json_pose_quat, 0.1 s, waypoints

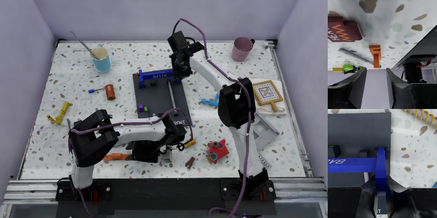R 468 -61 82, 45 8 -89, 15 -99 -1, 12. L 129 138 52, -2 45 -89, -100 -1 2, 37. Camera -168 10 949, 48 0 -88, -1 -100 0
{"right": {"position": [0.468, -0.061, 0.082], "rotation": [0.023, -0.970, -0.071, -0.233], "gripper": 0.012}, "left": {"position": [0.129, 0.138, 0.052], "rotation": [0.159, -0.688, 0.687, 0.172], "gripper": 0.037}}

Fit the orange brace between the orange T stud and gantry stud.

{"right": {"position": [0.468, -0.061, 0.081], "rotation": [0.024, -0.969, -0.070, -0.236], "gripper": 0.000}, "left": {"position": [0.130, 0.148, 0.056], "rotation": [0.180, -0.687, 0.681, 0.179]}}
